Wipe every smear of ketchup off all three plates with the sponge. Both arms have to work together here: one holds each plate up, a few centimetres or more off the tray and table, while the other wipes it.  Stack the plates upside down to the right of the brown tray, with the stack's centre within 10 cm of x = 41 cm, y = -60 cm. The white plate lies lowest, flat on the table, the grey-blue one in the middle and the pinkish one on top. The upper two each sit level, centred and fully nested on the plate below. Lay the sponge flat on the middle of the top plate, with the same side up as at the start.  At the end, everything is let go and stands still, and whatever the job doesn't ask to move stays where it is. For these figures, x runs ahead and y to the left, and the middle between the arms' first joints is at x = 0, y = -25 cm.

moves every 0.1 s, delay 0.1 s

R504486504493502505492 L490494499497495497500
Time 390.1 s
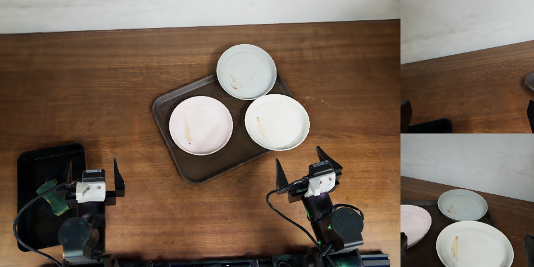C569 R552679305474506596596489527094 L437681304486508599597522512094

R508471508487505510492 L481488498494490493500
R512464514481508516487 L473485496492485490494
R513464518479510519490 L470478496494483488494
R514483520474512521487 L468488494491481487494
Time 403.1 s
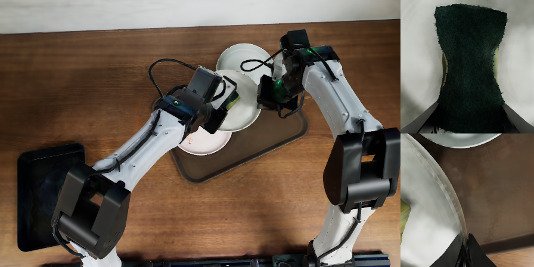C569 R536699344462592507591539484004 L507699342534584543576502435043

L502519498495512500490
L504518488494502499490
L506518484494489500490
L509519481495478501490
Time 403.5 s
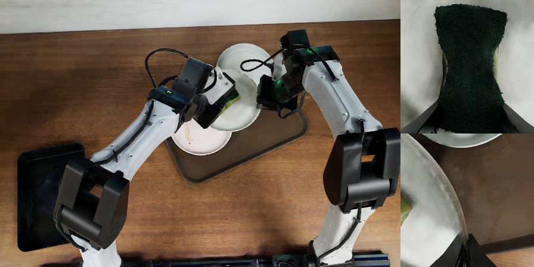C569 R536699344462592507591539484004 L508699342539584539571500430043

L509518479495470502490
R499499501 L506517480495466503490
R498499501 L499518484496468504490
R498499501 L494518487498472504490
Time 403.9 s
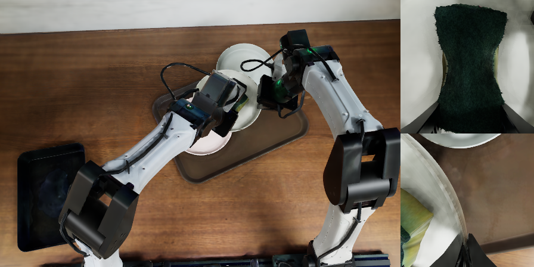C569 R536699344462592507591538484004 L516699337528584547585500448043

R498499501 L484517490498483505490
R499499501 L477518492498494505490
L471518496497507505490
L468518499497518505490
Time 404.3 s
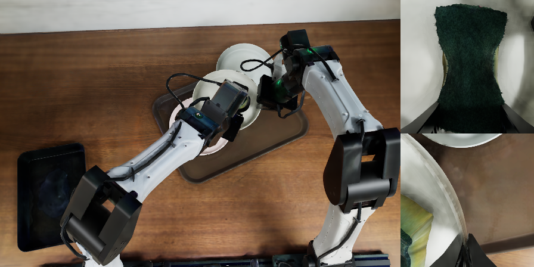C569 R536699344461592507590539484004 L515699335525583550589501454043

L470519511497525504490
L476519518497530503490
L486519516496527502490
L494520513496523501490
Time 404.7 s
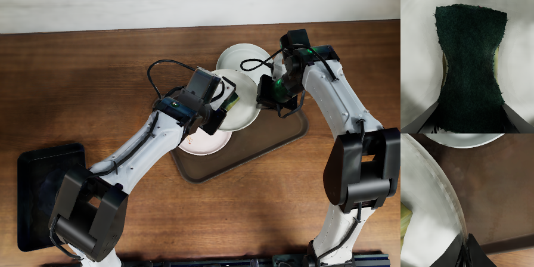C569 R536698344461592507590540484004 L506698341535584542576501435043

L500504505497516500490
L501485501499510499490
L508468499500498499490
R501502499 L512457499500489499490
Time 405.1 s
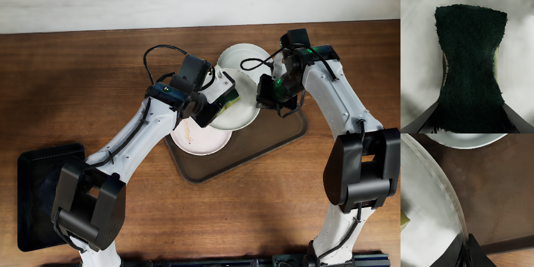C569 R536698344460592507590540484004 L507694341540585536567500426043

R501501499 L495458484501482499490
R501502499 L478461469503479499490
R501502499 L450477461503482498490
R501502499 L434497459502486499490
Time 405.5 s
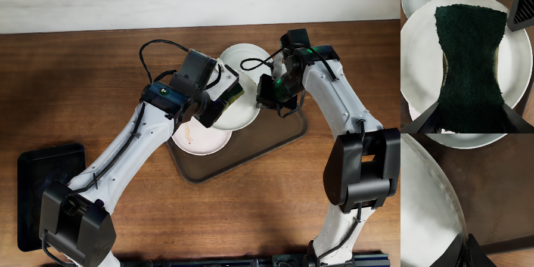C569 R536698344460592507590540484004 L504677332538581544576501435043

R501501499 L424516462500491499490
R501501499 L419524465500495499490
R501501499 L422524463501500498490
L427522461502504497490
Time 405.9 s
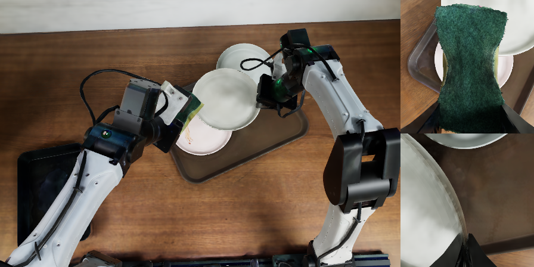C569 R536698344461592508590540484004 L477679321534579552583501444043

L457518473501506498490
L486516483499508499490
L503516491497508499490
L502518493495504499490
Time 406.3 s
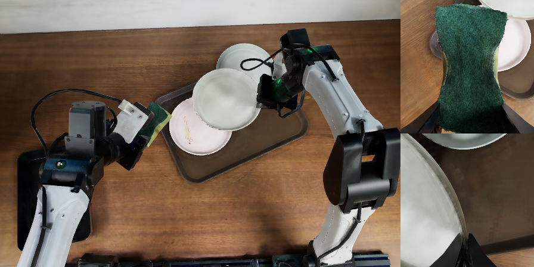C569 R536698344461592508590539484004 L466679316537575555581503441043

L501518493495502499490
L499518494495501499490
L499515496496500499490
L499509499
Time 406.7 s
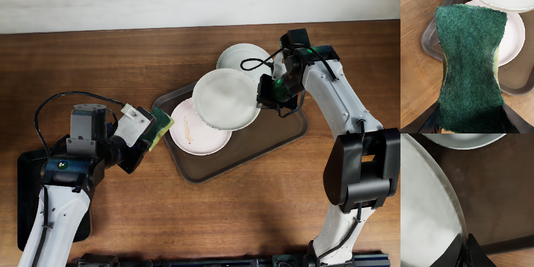C569 R536698344461592508590539484004 L466682314539576552580501439043

L499505500
L499503501
L499503501
L500503501
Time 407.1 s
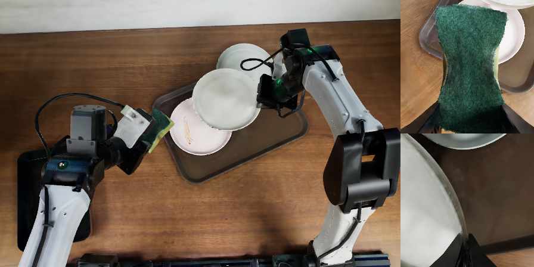C569 R536698344461592508590539484004 L466683314539577551580500440043

hold
hold
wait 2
R518485502505495487497
R535469505511490475497
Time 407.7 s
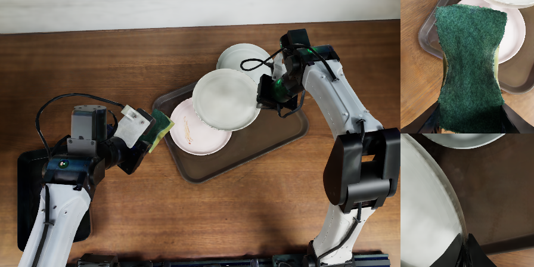C569 R537699343464593506591537483004 L466683314539577551580500440043

R548452514518486466497
R554439522525483462497
R558438522525482460497
R559443518522481458497
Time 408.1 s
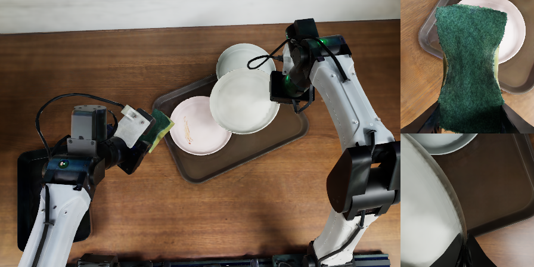C569 R551685345494598518600506501004 L466683314539577551580500440043

R560452517520482456497
R561457517520482455497
R563469512518483454497
R564480507514484453497
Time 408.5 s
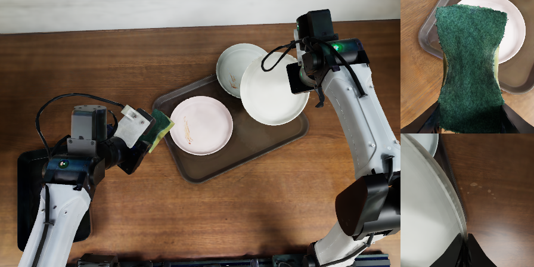C569 R566673351525586545592465515004 L466683314539577551580500440043

R566488504512486452497
R568491502510487451497
R566493499508488451497
R563495497505489451497
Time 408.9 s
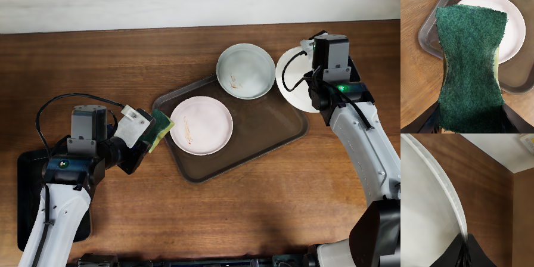C569 R585671357548553570566426511004 L466683314539577551580500440043

R557502496502490454497
R550508496499490456497
R539518497497490462497
R529530501495490467497
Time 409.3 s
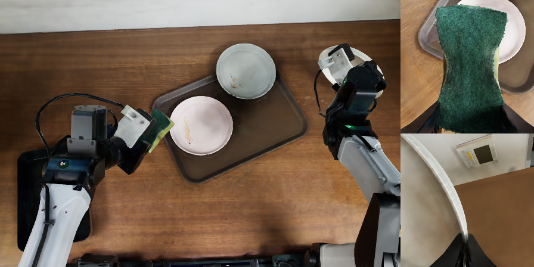C569 R604667356559514579527404497003 L466683314539577551580500440043

R519544502493490473497
R513546501494491478497
R504541499494493486497
R498535498493495492497
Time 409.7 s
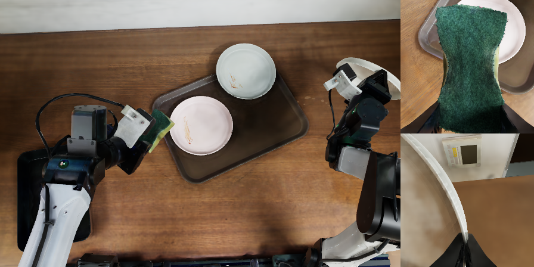C569 R610679355555501583504400499003 L466683314539577551580500440043

R495527498495497496497
R497522497498499498497
R499524499
R499525500
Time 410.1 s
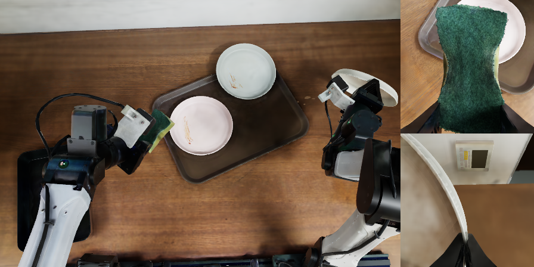C569 R609685354553501585501400501003 L466683314539577551580500440043

R500519501
R500518500496500500497
R501517500495500501514
R500517500495500501511
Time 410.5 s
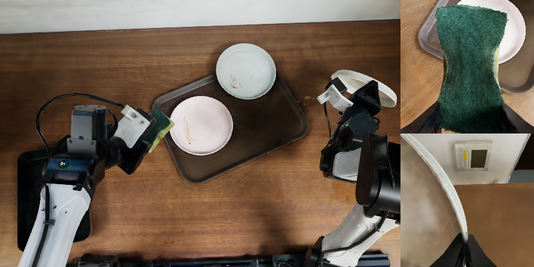C569 R609685354553499585500400499006 L466683314539577551580500440043

R500517500496500501507
R500514501497500500500
R500510500
R500504500
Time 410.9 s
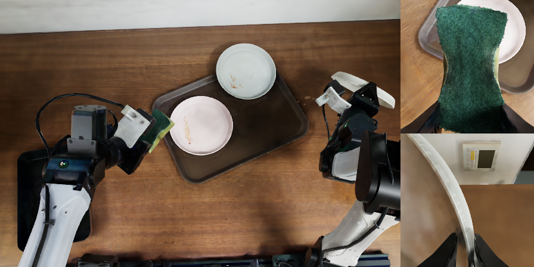C569 R609689354553503585501400503014 L466683314539577551580500440043

R494495495501500500514
R489489490502500500514
R485492482500500502518
R483490478500500503512
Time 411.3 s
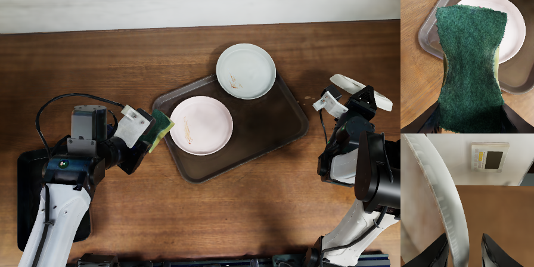C569 R606692351552507585501400507033 L466683314539577551580500440043

R484500475495502506511
R485510474491502510506
R487515476490503512500
R489514479491503513500
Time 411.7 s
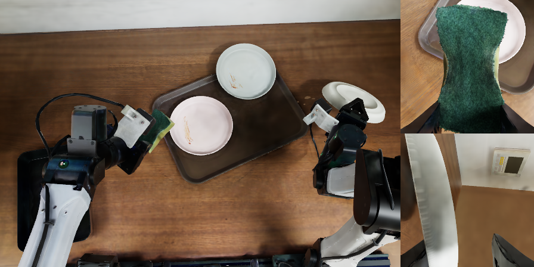C569 R600700341550526583509404525043 L466683314539577551580500440043

R491512489491504514500
R493508498492503514500
R494520496490504514500
R494531493488503514500
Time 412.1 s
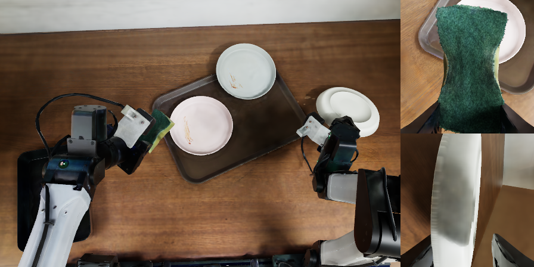C569 R597712335546551572523414546043 L466683314539577551580500440043

R495521496493502510500
R497506504500501506500
R499493510504501503500
R500492510504501502500
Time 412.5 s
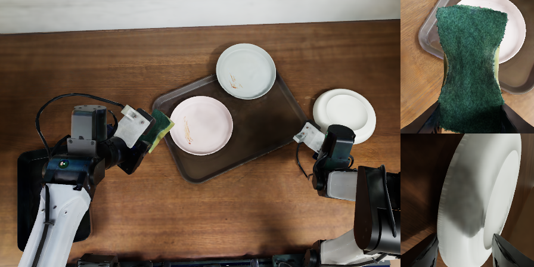C569 R595719331543561566530421554043 L466683314539577551580500440043

R501491510504501501500
R501491509504501501500
R501493507503501501500
R501496504
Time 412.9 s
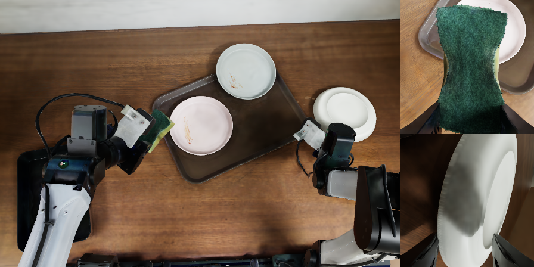C569 R595718333543560568531420551043 L466683314539577551580500440043

R501497503
R500498501
hold
hold
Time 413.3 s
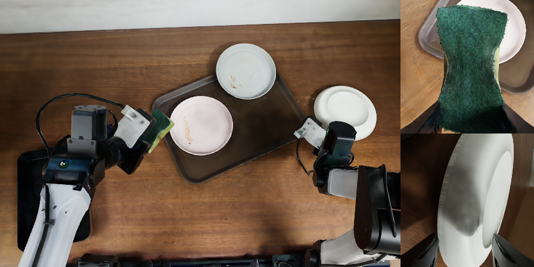C569 R595717333542560568532420551043 L466683314539577551580500440043

hold
R498499499499500502500
R497499497497500504500
R493496494498500504500
R490491494500499504500
